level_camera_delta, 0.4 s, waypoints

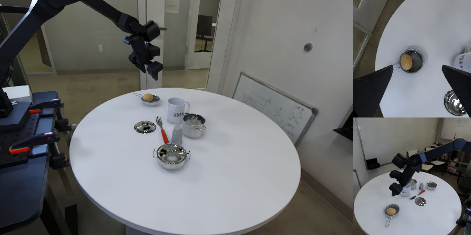R -106 295 873, 25 89 38, 69 11 -72, 86. Camera 465, 4 51 86, 100 -7 0

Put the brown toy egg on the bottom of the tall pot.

R473585539496490510500
